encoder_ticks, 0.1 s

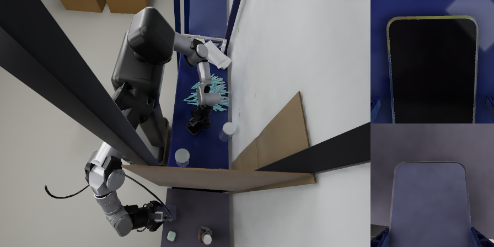R joints 32 -82 29 -58 -15 -47 -31, 118 -628 60, 61 12 -78, 12 -99 -6, 78. L joints -69 19 -78 -75 -106 -67 -28, 284 -56 17, -18 -19 -97, -72 69 0, 102. Camera 235 -549 1176, -3 39 -92, 100 8 0
2409,1118,2380,1384,1881,1513,1699,78,1258,2262,1158,1194,846,1291,1732,102

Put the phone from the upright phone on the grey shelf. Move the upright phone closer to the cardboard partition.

2334,1116,2378,1328,1881,1633,1729,37,1260,2259,1156,1194,844,1292,1730,103
